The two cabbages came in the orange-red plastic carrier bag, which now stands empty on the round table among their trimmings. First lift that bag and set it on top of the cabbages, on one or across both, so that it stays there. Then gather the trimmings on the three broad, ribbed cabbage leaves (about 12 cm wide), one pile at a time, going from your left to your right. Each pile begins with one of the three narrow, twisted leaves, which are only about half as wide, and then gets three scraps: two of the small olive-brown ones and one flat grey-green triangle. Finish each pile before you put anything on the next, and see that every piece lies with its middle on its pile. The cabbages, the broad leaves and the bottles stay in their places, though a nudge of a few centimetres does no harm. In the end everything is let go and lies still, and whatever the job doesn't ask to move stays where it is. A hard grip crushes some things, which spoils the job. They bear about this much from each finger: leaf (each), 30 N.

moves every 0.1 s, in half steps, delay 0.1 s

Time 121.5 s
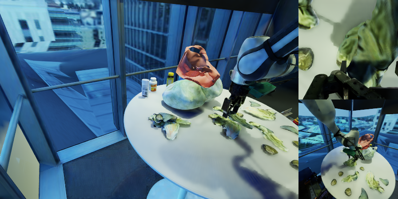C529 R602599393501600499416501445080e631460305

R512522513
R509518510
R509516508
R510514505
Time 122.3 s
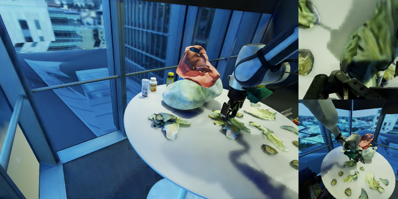C529 R603605394502600499416501445080e630464308

R505500503
R505496503
R507496502
R507496502
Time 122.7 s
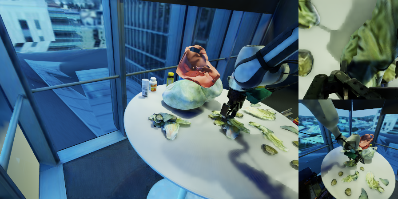C529 R603605394501600499416501445080e630464309

R507496502
R506496500
R506496498
R503496497
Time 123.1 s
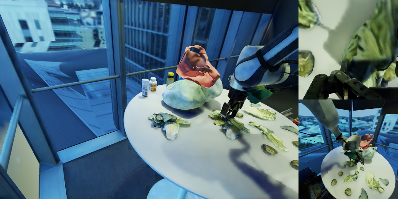C529 R604605395500600499416499446080e630464309

R501496496
R501496496
R501496496
R501496496
R501496496
R501496496
R501498496
R503498495
R503500495
R503500495
hold
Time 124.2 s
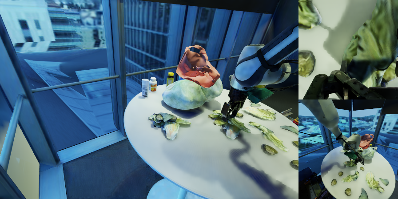C529 R604605395500600499416500446080e630464309

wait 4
R498504507
R496506514
R496510514
R496512514
R496512514
R495512512
R495512512500498500508
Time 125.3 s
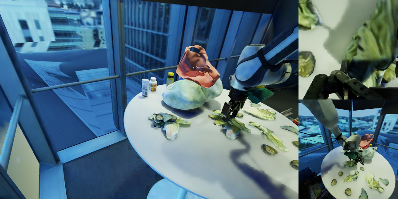C529 R604605394500600500416500446080e630464309

R495512512500498500508
R495510512500498500506
R497508511
R497496509
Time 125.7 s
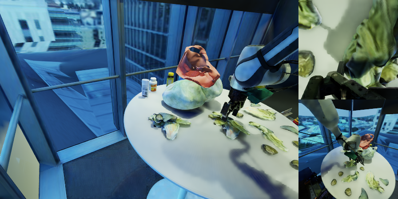C529 R604606395500600500416500446088e630464309

R498484507
R512472486500500500487
R527464465500500500487
R541462435497496499490
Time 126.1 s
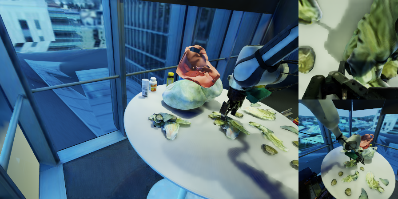C529 R604605396500600501416500445075e630464309

R551462409497490499500
R547464408500488500500
R550470397500480500500
R552472390500474500500
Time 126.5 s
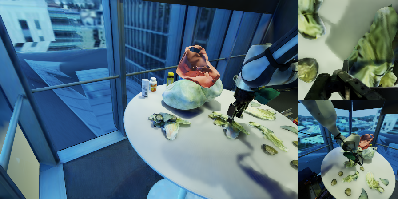C529 R609603388500600500419500441075e632459305

R547476400500474500500
R548476397502470499500
R549476393502468499500
R545478402502470499500
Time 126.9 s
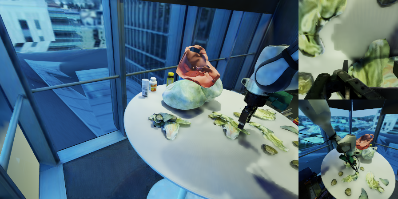C529 R614603377500600500427500431075e636454299

R545480396500470500500
R545482396500468500500
R541482404500470500500
R537486409501470502500
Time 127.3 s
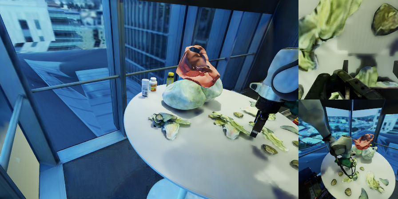C529 R620603366501600499438500422075e639450294

R532490419503472501500
R528492429503474501500
R523492439503478501500
R518496449501480502500
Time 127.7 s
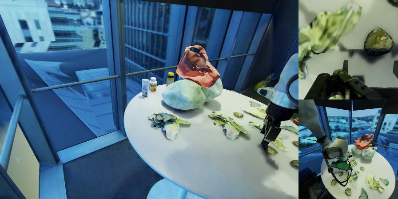C529 R624604358501600499447500415075e641448292

R514498458501484502500
R512500465501486502500
R511500467502488499500
R510500470502488499500
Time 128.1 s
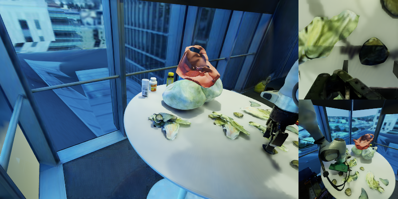C529 R625606355500600499453500412075e642447291

R509504474500492500500
R506506477500494500500
R504504480
R505502482
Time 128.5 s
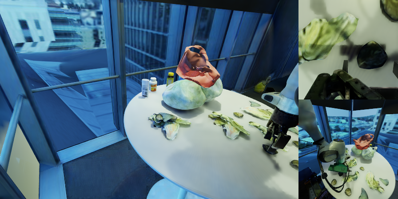C529 R625607354501600499455500411075e642448292

R505500482
R505498484
R505498484
R504496486
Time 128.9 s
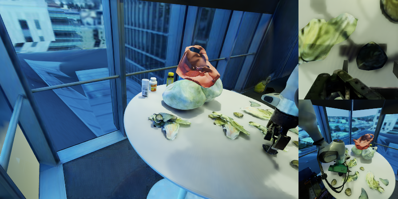C529 R626607353501600499455500410075e642448292

R503494489
R502492493
R499490496
R499490498
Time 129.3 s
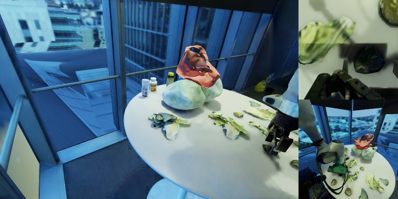C529 R626608352501600499457500410075e643447292

R499494498
R499496498
hold
hold
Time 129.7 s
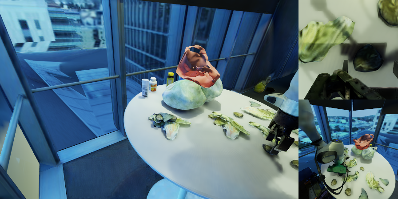C529 R626606351500600500457500410075e643447291

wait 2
R499512503
R499520503
R499528503
R499534504
R498532507
R499530509
